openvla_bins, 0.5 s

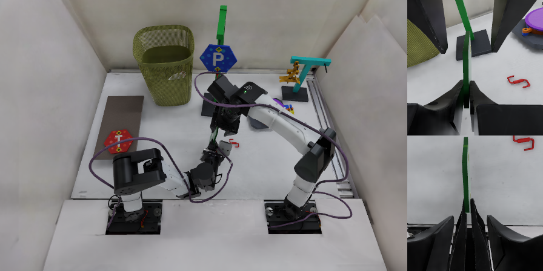R 60 -18 862, -17 21 96, 95 28 11, 45. L 38 24 900, 20 -86 46, 95 28 12, 6. Camera 943, 0 -50 -87

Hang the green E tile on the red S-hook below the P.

125 131 141 128 128 128 130 128 128 128 128 128 128 0
